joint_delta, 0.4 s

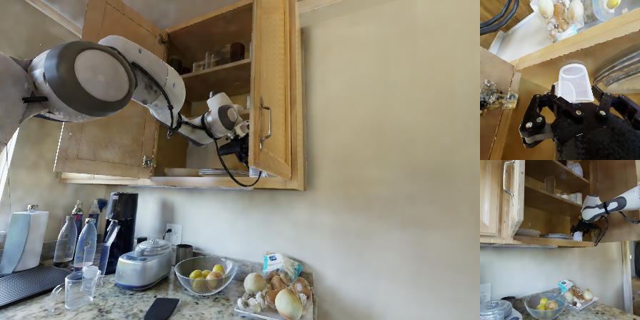R joints -30 14 26 -78 -22 135 24, 779 -131 558, 67 -26 -69, 37 93 0, 88. Camera 8 -420 446, 88 44 17, 44 -90 4

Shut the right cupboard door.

R478385500381561515483500
